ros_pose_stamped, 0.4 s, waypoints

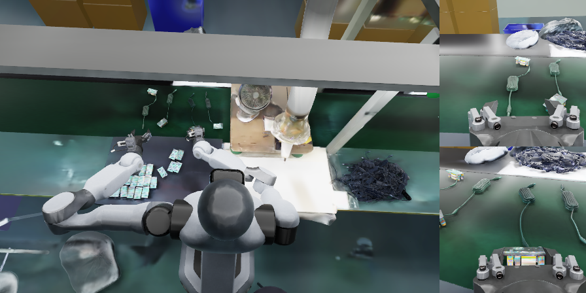R 639 185 20, 81 23 -53, 28 -96 0, 61. L 538 470 130, 89 13 -44, 14 -99 -1, 76. Camera -146 21 1279, 46 0 -89, 4 -100 2
right_pose: {position: {x: 0.6385, y: 0.1853, z: 0.0201}, orientation: {x: -0.867, y: -0.123, z: -0.479, w: 0.066}}
right_gripper: {position: 0.0613}
left_pose: {position: {x: 0.5379, y: 0.4703, z: 0.1297}, orientation: {x: -0.845, y: -0.056, z: -0.530, w: 0.039}}
left_gripper: {position: 0.0757}

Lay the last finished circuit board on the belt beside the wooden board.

right_pose: {position: {x: 0.6380, y: 0.1848, z: 0.0169}, orientation: {x: -0.867, y: -0.122, z: -0.478, w: 0.066}}
right_gripper: {position: 0.0755}
left_pose: {position: {x: 0.5377, y: 0.4705, z: 0.1296}, orientation: {x: -0.846, y: -0.057, z: -0.529, w: 0.039}}
left_gripper: {position: 0.0759}
